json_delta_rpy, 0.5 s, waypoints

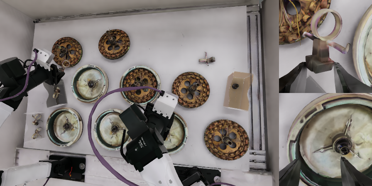R 233 -159 117, 31 -20 -93, -39 -92 6, 45. L 446 301 98, 62 -21 -75, -46 -88 -13, 30. Camera 292 -197 698, 9 19 -98, 2 -98 -19

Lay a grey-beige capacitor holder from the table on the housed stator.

{"right": {"position": {"x": -47.9, "y": -19.3, "z": -19.4}, "rotation": {"roll": 3.3, "pitch": 0.7, "yaw": 5.6}, "grip": 0.51}, "left": {"position": {"x": -35.2, "y": -93.7, "z": 18.6}, "rotation": {"roll": -0.9, "pitch": -1.6, "yaw": -9.0}, "grip": 0.00}}
